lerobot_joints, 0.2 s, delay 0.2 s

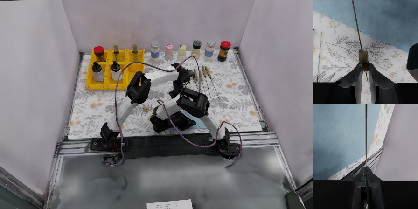R joints 76 125 70 -88 44 61, 137 -155 46, 53 -73 -43, 27 -34 90, 1. L joints -53 134 121 -78 15 96, 269 -61 54, -21 -13 -97, -53 85 0, 10. Camera -593 17 1155, 61 3 -79, 4 -100 0
{"right_j1.pos": 75.5, "right_j2.pos": 124.5, "right_j3.pos": 70.5, "right_j4.pos": -88.2, "right_j5.pos": 43.5, "right_j6.pos": 60.8, "right_grip.pos": 1, "left_j1.pos": -53.0, "left_j2.pos": 134.5, "left_j3.pos": 120.8, "left_j4.pos": -78.0, "left_j5.pos": 14.5, "left_j6.pos": 95.9, "left_grip.pos": 11}

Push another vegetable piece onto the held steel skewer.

{"right_j1.pos": 75.4, "right_j2.pos": 124.5, "right_j3.pos": 70.3, "right_j4.pos": -88.1, "right_j5.pos": 43.7, "right_j6.pos": 60.4, "right_grip.pos": 0, "left_j1.pos": -54.3, "left_j2.pos": 135.1, "left_j3.pos": 121.9, "left_j4.pos": -78.3, "left_j5.pos": 14.6, "left_j6.pos": 94.7, "left_grip.pos": 32}
